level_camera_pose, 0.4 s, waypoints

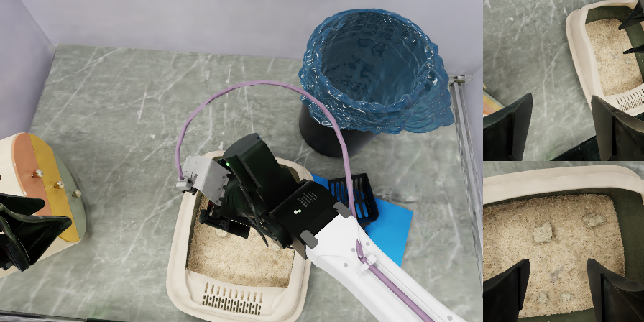R -24 618 135, -59 78 19, 27 -4 96, 61. L -279 462 92, 52 50 69, 85 -27 -45, 59. Camera 770, 0 94 34, 100 0 0
R494654284441578519527496596061 L430615273552550569585473455059

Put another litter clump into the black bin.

R487674278446583510517500599062 L430615273552550569585473455060
